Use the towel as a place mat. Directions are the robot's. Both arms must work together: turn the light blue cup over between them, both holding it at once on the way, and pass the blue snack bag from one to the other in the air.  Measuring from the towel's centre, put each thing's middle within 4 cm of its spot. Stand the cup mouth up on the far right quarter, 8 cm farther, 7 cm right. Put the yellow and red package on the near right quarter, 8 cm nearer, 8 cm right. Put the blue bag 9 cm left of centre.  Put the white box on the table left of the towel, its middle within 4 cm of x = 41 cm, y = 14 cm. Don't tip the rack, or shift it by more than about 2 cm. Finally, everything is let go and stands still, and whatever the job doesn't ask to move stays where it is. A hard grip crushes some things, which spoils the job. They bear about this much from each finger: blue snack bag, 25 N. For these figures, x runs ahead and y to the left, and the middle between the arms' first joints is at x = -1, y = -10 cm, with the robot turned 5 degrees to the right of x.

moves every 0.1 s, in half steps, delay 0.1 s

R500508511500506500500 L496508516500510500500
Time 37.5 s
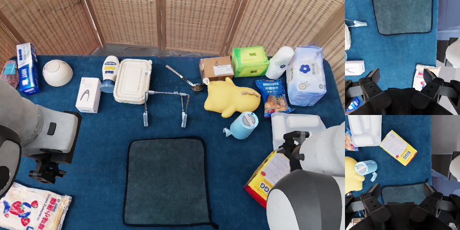C567 R561634270502600503490503401085e546553150 L435637282501600499492499400085e422552165

R502514521500512500500 L493518531500520500500
R504526537499518501500 L487532556500532500500
R505530545499522501500 L484538570500540500500
R505536556500528500500 L482542579500546500500
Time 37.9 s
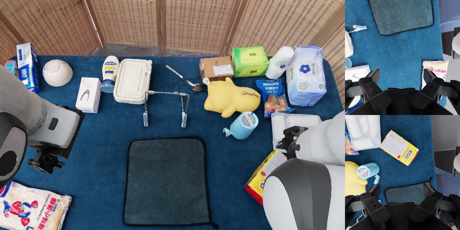C567 R561637275501600503480503402085e546550156 L433642289501600499473500404085e422549174

R504542564500532500500 L479544581500550500500
R504546569499534501500 L479544584500550500500
R507546572499536501500 L479544584500550500500
R507544572499536501500 L482544584500550500500
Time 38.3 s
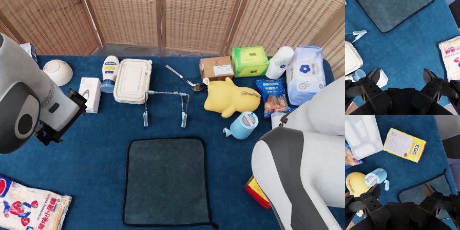C567 R563646287501600502457502410085e547546173 L429651306501600499440500420085e422545195

R505544568499536501500 L482544584500550500500
R505546568499536501500 L482544584500550500500
R507546569500536500500 L482544584501550499500
R506546571499536499500 L482546584501550499500
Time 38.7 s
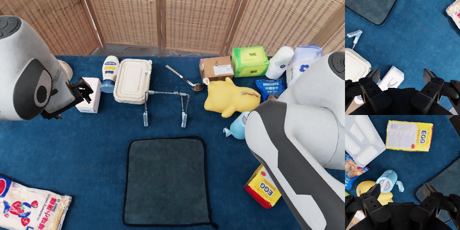C567 R564656301500600501434501425085e550545192 L425661323500600499414499448085e425546216

R507544569497534500500 L481546583500550500500
R507544569499532501500 L481544583500550500500
R508544565500532500500 L482544584499548499500
R505546545500524500500 L485550578500540497500
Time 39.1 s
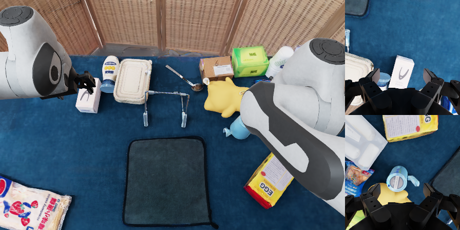C567 R566666315500600500417500445085e554548209 L421670340499600500401499484085e429552234

R501546531500516500500 L489558574499534499500
R501536514500506500500 L498552550501518499500
R502528507 L504542531
R500512503 L505518510
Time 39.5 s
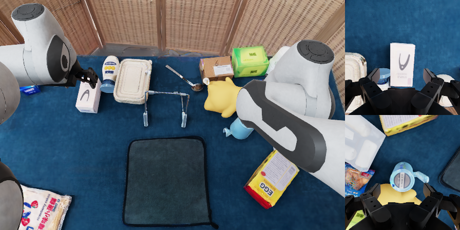C567 R566674320500600500412499453085e556551218 L419682352500600500400500503085e429561249

R501504501 L500506503
hold
hold
hold
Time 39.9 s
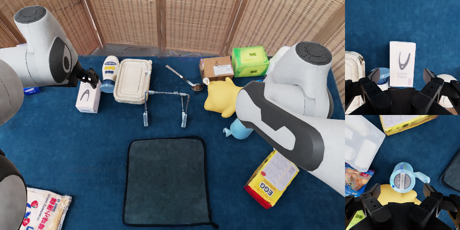C567 R566675320500600500412500453085e557552219 L419683353500600500400500503085e429562250

hold
hold
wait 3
R497516500 L500518497500502500500
R497530500 L497536494499504501500
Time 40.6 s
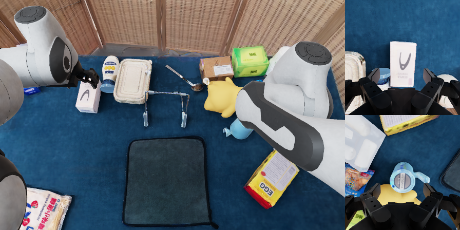C567 R566676320500600500412500453085e557552220 L419683353500600500400500503085e429562250

R497546500 L495560493
R501550501 L496566496500504500500
R501548501 L499562499
R499548501 L499554501
